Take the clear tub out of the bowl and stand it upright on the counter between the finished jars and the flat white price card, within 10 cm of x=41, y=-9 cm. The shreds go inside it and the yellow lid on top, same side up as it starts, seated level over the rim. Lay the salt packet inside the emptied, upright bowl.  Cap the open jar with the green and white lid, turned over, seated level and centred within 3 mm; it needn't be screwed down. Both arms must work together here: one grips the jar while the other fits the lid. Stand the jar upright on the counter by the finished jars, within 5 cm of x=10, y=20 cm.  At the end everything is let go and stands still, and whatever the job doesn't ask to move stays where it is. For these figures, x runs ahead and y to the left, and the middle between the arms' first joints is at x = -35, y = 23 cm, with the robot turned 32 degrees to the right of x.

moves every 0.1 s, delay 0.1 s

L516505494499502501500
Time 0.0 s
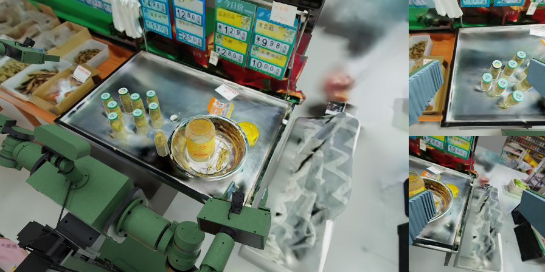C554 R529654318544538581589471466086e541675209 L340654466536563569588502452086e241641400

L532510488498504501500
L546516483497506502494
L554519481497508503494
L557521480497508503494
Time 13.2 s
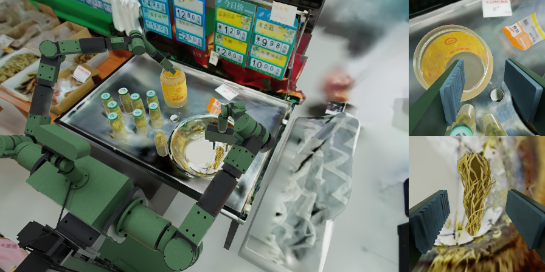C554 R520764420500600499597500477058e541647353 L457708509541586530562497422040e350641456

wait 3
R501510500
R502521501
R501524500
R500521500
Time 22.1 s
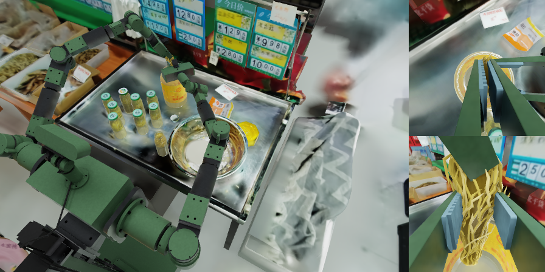C554 R454706523462522590592500539035e513689380 L455698524547585523545499411005e354650459

R500500500500500500520
hold
hold
hold
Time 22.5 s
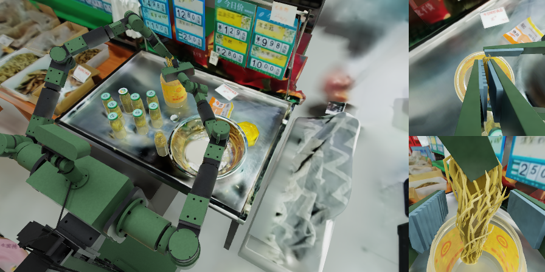C554 R454705523462522590592500539062e514686379 L455698524547585523545499411004e354650459

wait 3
R507496484499501500500
R514493469498501499500
R527489456491505494500
R530487446482510492500
R543490447480514492500e472388458 L501516499498495503496
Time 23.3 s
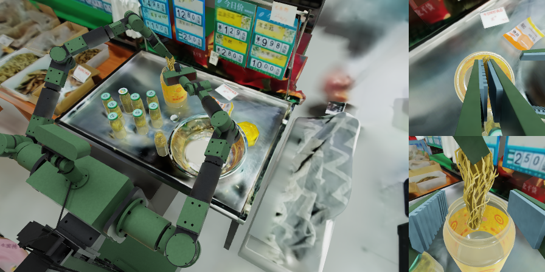C554 R460704508467533588594504534062e520662372 L455698524547585523545499411004e356650459

R552499455481515495500 L501531498495490507496
R554513464484515500505 L503545497493487510496
R557518471487515504505 L505553497493485511496
R558522474488514505505 L507552498495489508496
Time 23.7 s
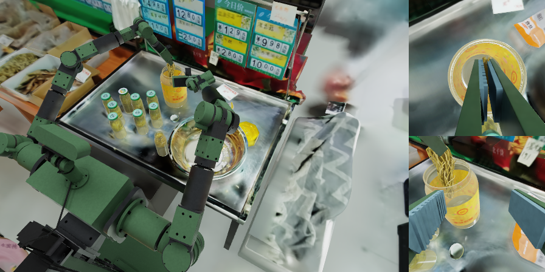C554 R480706490486556582599507512065e515632358 L455712524533591524560499420004e365656457

R558522474488515505500 L509546501497494505496
R557522474487515505500 L508541505498497502496
R558522474488514505500 L509541504
R557522475488514505506 L507530504
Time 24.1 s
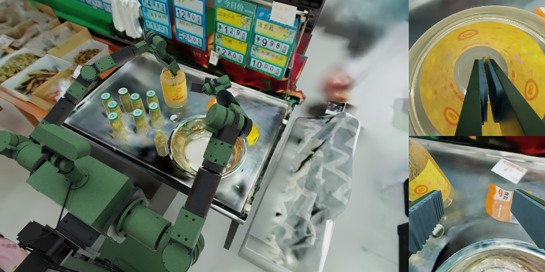C554 R504716479498570571598515488069e523631353 L458731525526594522566499425004e378670454

R558523474487515505506 L505521503e522527489
R556523474488515505505 L503511501500500501520
R557523474488515505500 L501505499500500501521e510507493
R557524474488515505500 L501501499500500500510
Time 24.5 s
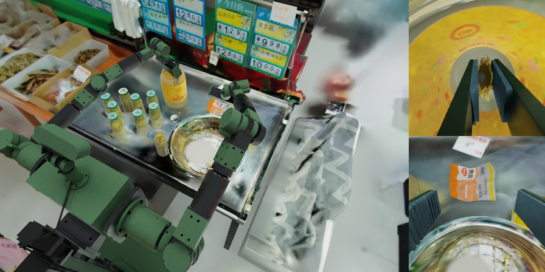C554 R529726467507582557592518464077e532634350 L460738527525594522566500425019e384679451

R557524474488515505500
R555527473489513505506 L498483498
R552529473490511504506 L496467496e499481497
R549534472493508503500 L498452493502504501500e496469496
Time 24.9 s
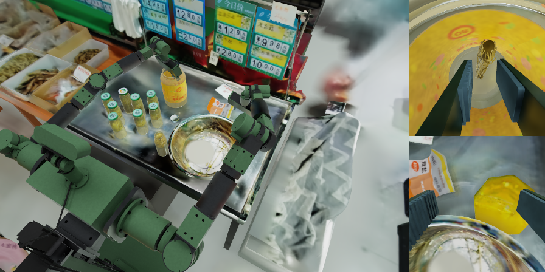C554 R552736456510591540581516443082e541640348 L460734525525594522566500425024e384675451

R544538473496505502500 L500444489504507502500e497464492
R534534478498502501500 L512459484509515503504
R525528483 L521479480513522505500
R512514491 L523489481515523506505
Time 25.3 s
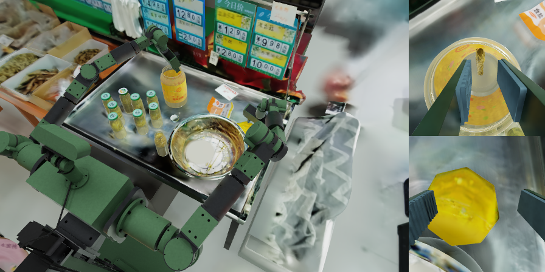C554 R569750446510593535577515437083e549648346 L463716520526593527552510415027e380662449

R503504497 L524496480515524506500
L523501480514525505505
L522502482513524505500
L521504483513524504500
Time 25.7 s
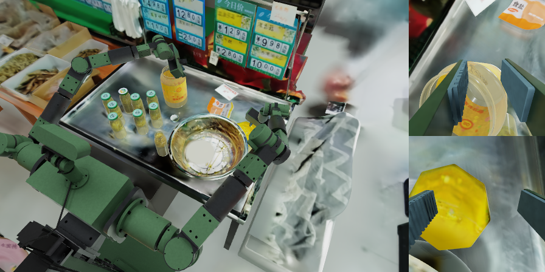C554 R571753444510593534576515437083e551650345 L473715512530588536517533407034e377653448

L520506483513525503500
L518507484512526503500
L518508485512525502500
L517510485512525501500
